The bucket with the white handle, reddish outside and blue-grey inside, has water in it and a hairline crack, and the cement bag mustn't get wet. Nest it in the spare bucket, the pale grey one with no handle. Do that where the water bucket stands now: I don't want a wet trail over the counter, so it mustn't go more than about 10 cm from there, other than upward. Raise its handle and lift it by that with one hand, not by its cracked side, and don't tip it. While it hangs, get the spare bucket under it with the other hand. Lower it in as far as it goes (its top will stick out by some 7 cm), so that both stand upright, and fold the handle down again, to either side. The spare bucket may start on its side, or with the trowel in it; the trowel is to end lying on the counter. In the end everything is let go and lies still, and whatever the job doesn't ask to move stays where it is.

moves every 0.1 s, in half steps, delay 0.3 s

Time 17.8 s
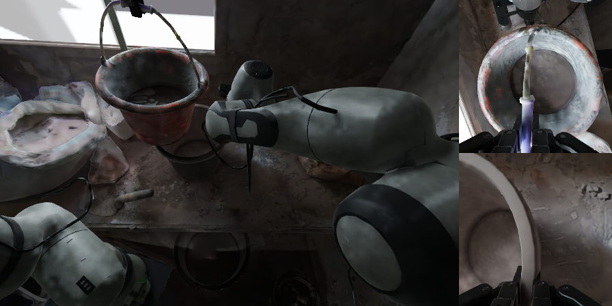C555 R501669386482596521598519499014e555557274 L454563386503600507469508405013e420542277

R494496498 L498472500506498500490
R490498499 L498472500506500500490
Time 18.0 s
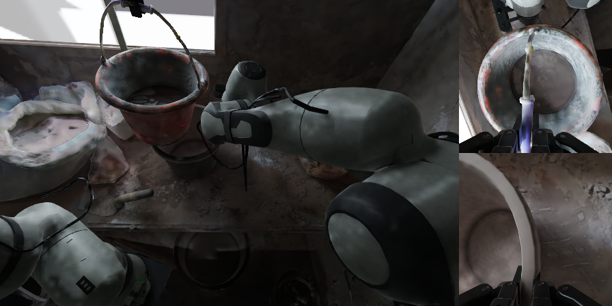C555 R498670387482596521598519499013e554558275 L454563386503600507469508405013e420542277

R490502497 L498472500506500500490
R490504497 L498472500506500500490
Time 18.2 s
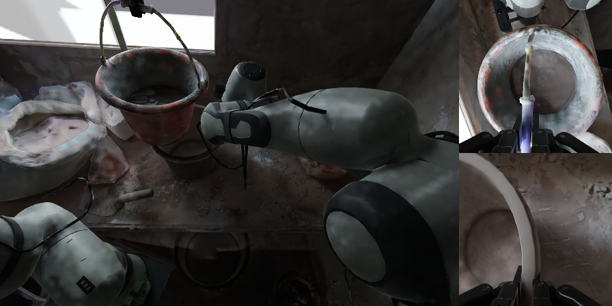C555 R499671387482596521598519499013e554559275 L454563386503600507470508405013e420542277

R490508497 L498472500506498500490
R490510495 L498472500506498500490
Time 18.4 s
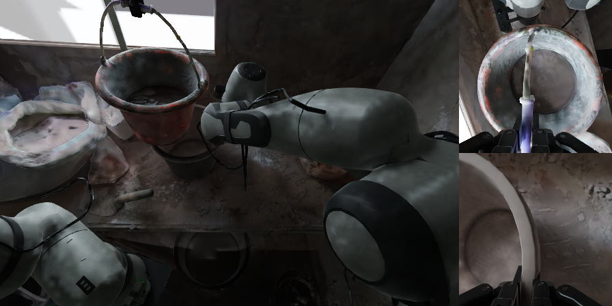C555 R499671387482596521598519499013e554559275 L454563386503600507469508405013e420542277

R492506497 L498472500506498500490
R492504497 L498472500506500500490
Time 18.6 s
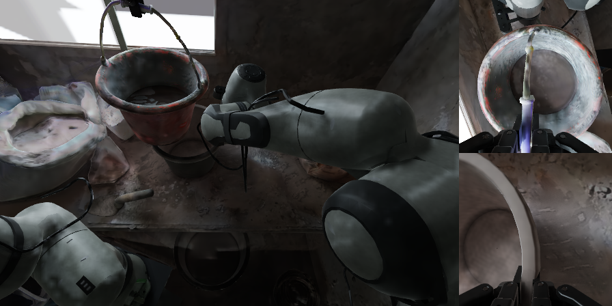C555 R499672387482596521598519499013e554559276 L454563386503600507469508405013e420542277

R492504497 L498472500506500500490
R492504497 L498472500506498500490
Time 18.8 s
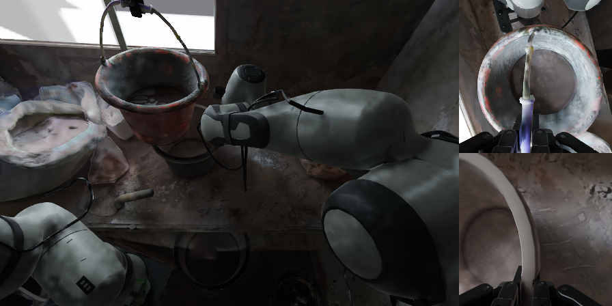C555 R499672387482596521598519499013e554559276 L454563386503600507469508405013e420542277

R492504497 L498472500506498500490
R492504497 L498472500506498500490
R492504497 L498472500506500500490
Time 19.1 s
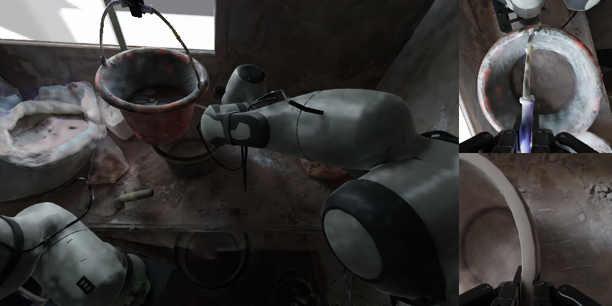C555 R499672387482596521598519499013e554559276 L454563386503600507469508405013e420542277

R492504497 L498472500506500500490
R492504497 L498472500506500500490
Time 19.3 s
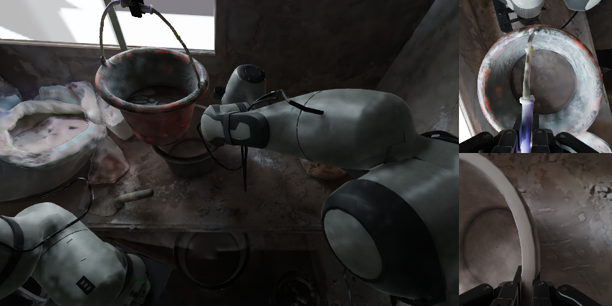C555 R499672387482596521598519499013e554559276 L454563386502600507469508405013e420542277

R492504497 L498472500506498500490
R492504497 L498472500506498500490
R492504497 L498472500506498500490
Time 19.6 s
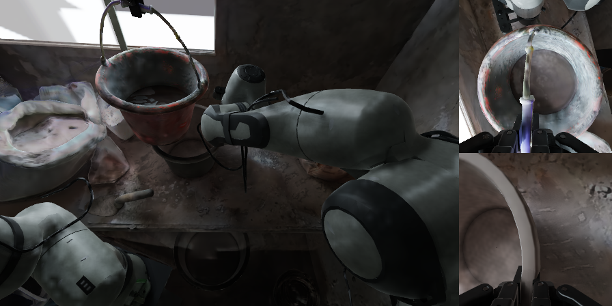C555 R499672387482596521598519499013e554559276 L454563386502600507469508405013e420542277

R492504497 L498472500506500500490
R492504497 L498472500506500500490
R492504497498498502529 L498472500506498500490
R492504497498498502529 L498472500506498500490
R492504497498498502528 L498472500506498500490
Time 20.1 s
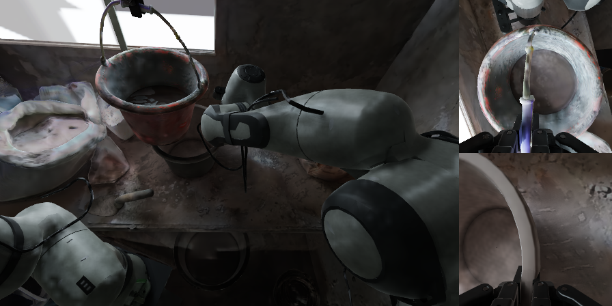C555 R499672387482596521598519499013e554559276 L454563386502600507469508405013e420542277

R492496497500498502520 L498472500506500500490
R494492494500500502511 L498472500506500500490
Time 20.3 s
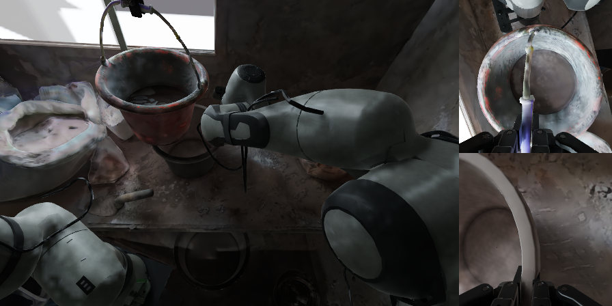C555 R499673387481596521598519499021e554559276 L454563386502600507470508405013e420542277

R500498494 L498472500506498500490
L498472500506498500490
